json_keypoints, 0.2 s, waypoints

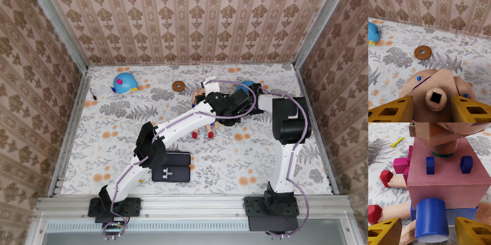R 387 -131 64, 3 92 -38, 100 -3 1, 50. L 394 -55 207, 82 31 -48, 34 -94 -2, 34. Camera -154 6 958, 49 2 -87, 0 -100 -3
{"right": {"points": [384.2, -242.2, 110.0, 352.7, -130.6, 63.5, 422.2, -132.3, 64.2]}, "left": {"points": [295.3, -92.0, 265.4, 402.7, -80.5, 206.6, 384.5, -30.0, 207.8]}}

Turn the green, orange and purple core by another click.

{"right": {"points": [381.8, -275.2, 136.5, 352.1, -163.0, 90.2, 421.7, -167.0, 88.3]}, "left": {"points": [264.5, -84.1, 292.5, 373.0, -91.1, 235.1, 363.8, -37.6, 236.7]}}
